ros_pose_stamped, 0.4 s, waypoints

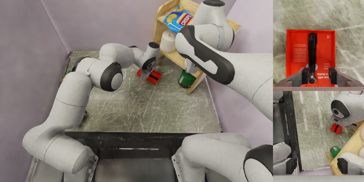R 379 -246 412, -2 -2 -100, 99 -14 -2, 77. L 590 -107 44, -1 1 -100, -83 55 2, 35. Camera -102 18 952, 51 -3 -86, -1 -100 3
right_pose: {position: {x: 0.3791, y: -0.2458, z: 0.4117}, orientation: {x: -0.755, y: -0.656, z: 0.013, w: 0.001}}
right_gripper: {position: 0.0768}
left_pose: {position: {x: 0.5904, y: -0.1070, z: 0.0442}, orientation: {x: 0.474, y: -0.881, z: -0.008, w: 0.003}}
left_gripper: {position: 0.0347}

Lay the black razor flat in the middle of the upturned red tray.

right_pose: {position: {x: 0.3796, y: -0.2450, z: 0.4115}, orientation: {x: -0.754, y: -0.656, z: 0.012, w: 0.001}}
right_gripper: {position: 0.0778}
left_pose: {position: {x: 0.6003, y: -0.1190, z: 0.0142}, orientation: {x: 0.463, y: -0.886, z: 0.000, w: 0.001}}
left_gripper: {position: 0.0357}
